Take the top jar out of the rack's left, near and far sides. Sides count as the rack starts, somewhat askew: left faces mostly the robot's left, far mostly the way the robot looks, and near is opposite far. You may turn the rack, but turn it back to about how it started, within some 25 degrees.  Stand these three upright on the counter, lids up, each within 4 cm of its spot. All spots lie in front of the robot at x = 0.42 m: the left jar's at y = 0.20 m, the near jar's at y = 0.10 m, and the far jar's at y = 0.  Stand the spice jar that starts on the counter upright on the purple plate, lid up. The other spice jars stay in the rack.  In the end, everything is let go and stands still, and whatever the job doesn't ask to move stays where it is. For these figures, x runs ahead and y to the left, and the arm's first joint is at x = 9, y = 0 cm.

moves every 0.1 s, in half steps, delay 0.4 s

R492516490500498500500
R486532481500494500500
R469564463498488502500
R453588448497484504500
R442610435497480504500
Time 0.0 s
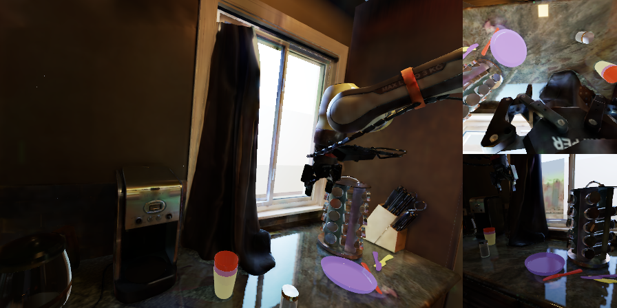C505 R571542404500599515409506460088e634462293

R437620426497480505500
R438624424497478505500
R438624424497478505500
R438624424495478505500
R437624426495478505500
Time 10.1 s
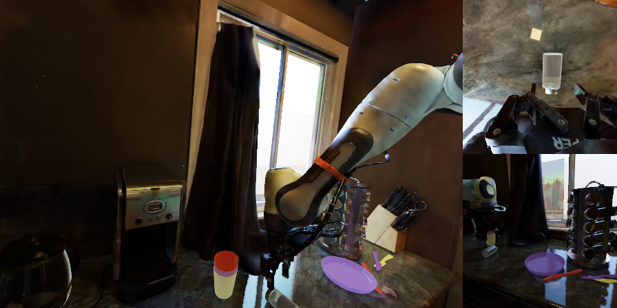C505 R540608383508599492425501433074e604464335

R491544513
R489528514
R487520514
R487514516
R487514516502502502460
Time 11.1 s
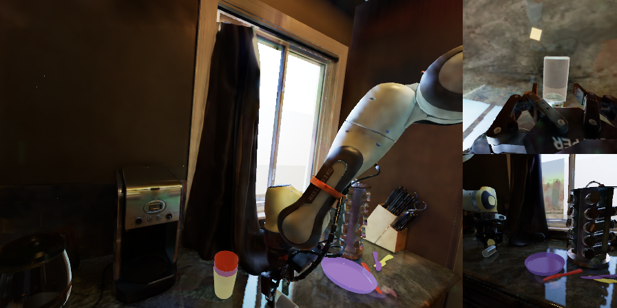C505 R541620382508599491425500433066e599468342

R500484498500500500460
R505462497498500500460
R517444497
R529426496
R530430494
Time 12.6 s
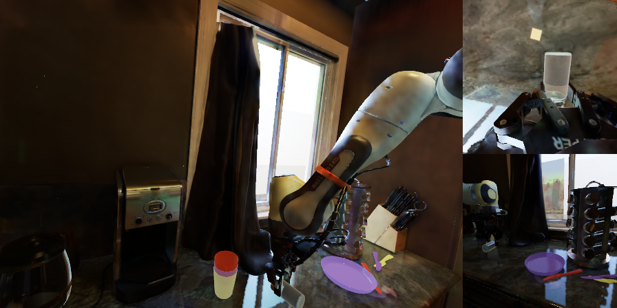C505 R544612384508599491425500434045e604465336

R497506504
R497506504
R497504504
R496504501
R496504501
R496504501
R495504503
R495502503
R495500505
R495500505
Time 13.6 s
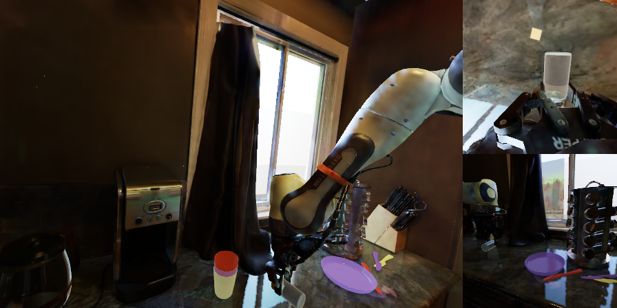C505 R544611384508599491425500434045e605464335

R495500503
hold
hold
hold
hold
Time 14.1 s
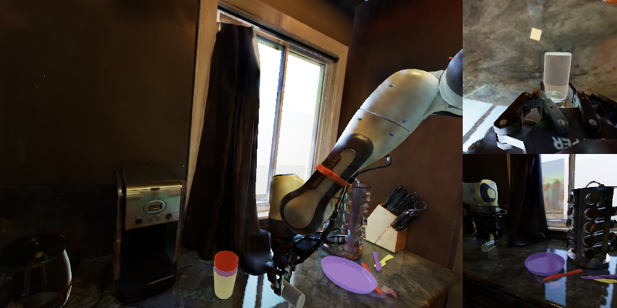C505 R543611384507599491425500434045e604464336

R510500500502492500490
R522498502502484500490
R544498503502466500490
R568496506502452500490
R592494508504438501490
R608490510504428501490
R615484509506424501490
R617482505506422501490
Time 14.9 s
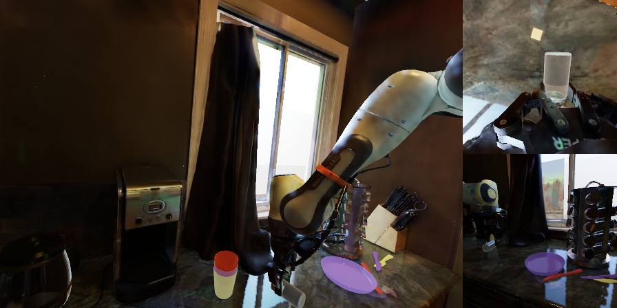C505 R545612384508599491431499428044e605464336

R613482504508424502490
R612484502508424502490
R602494502508430502490
R592504500506438501490
R576524499506450501490
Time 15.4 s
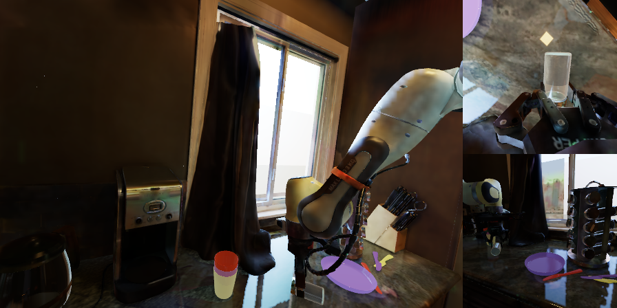C505 R561612386510599493468497405044e610462333

R564542499506460501490
R546548497504472501490
R531550496502480500490
R519536498502488500490
R510522500502492500490
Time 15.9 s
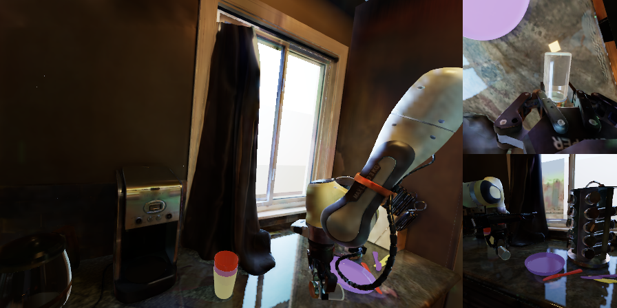C505 R576614387511599499505499400044e614461329

R508510502
R505504503
R506502501502498500530
R505502503502498500530
R506502501502498500530
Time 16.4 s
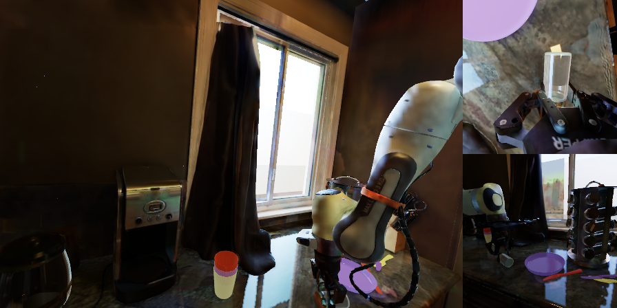C505 R580621387511599500515499401045e613462334

R506504499502500500522
R505502497502500492513
R501498494503502484500
R499494496505502466500
R496488497506500450500
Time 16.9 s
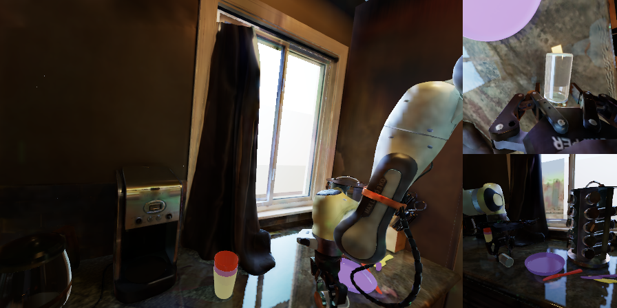C505 R581621388511599501516500401066e613462335

R487484502509500436500
R479482504512500429500
R476484505513500427500
R478488506512500429500
R480494506510502441500
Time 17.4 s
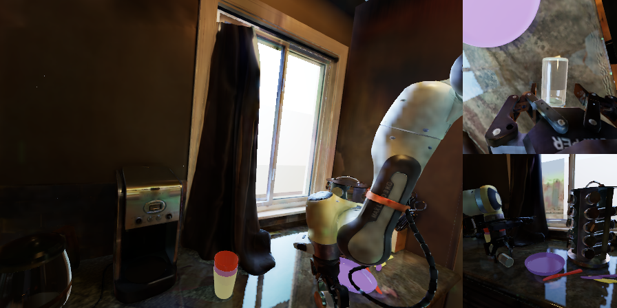C505 R583621386526596504516500401074e611463336

R484498507508502453500
R487500505504502468500
R491496504502502480500
R491492502500502488500
R494488499500500492500
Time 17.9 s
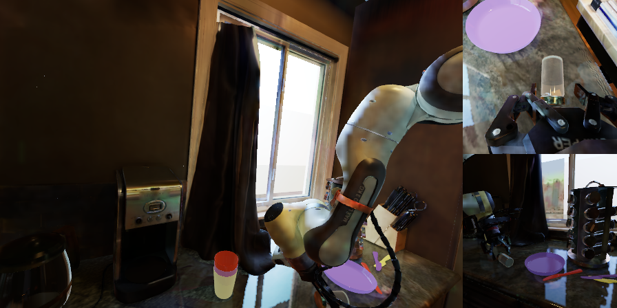C505 R582618386562578511517501401074e599468342

R495484497501500494500
R495484495
R493486495
R493490495
R495494493
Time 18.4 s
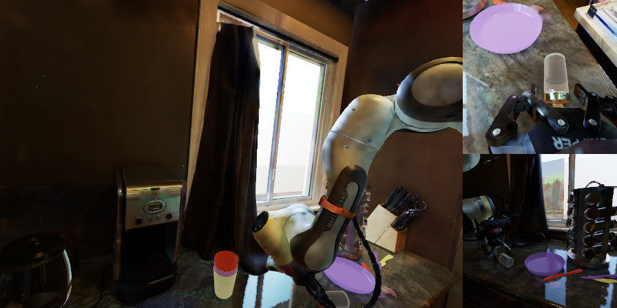C505 R581620388568572511516500401074e593472346

R499498494
R501500494
R503500496
R503500496
R503500496
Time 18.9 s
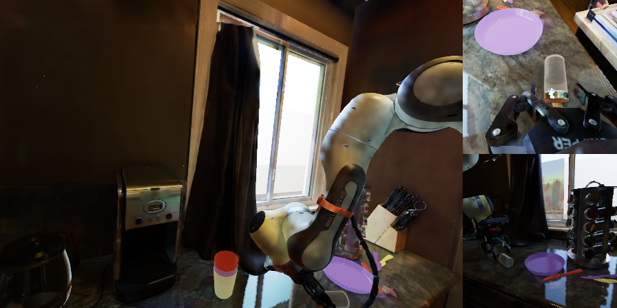C505 R580618387570570513517501401074e593472346

hold
hold
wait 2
R508512500
R515524497500502500500
R515522497
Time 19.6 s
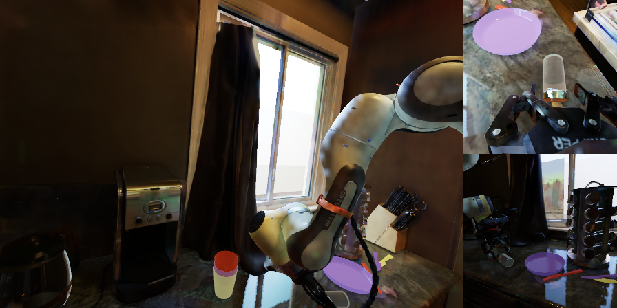C505 R580618387570570512516500401074e593472346

R511522498
R504518501
R502518502
R500516502500500502460
R500514502500500502460
R499514504499500504460
R499512504500500502460
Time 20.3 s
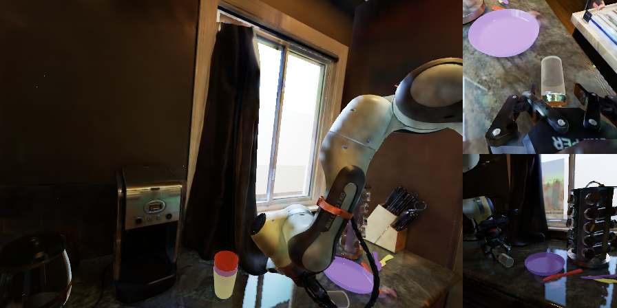C505 R582619386571570510515500401074e592473346

R499506504502498502460
R499502504502498500460
R499482504502498500460
R500460502500498502460
R504426503500498510490
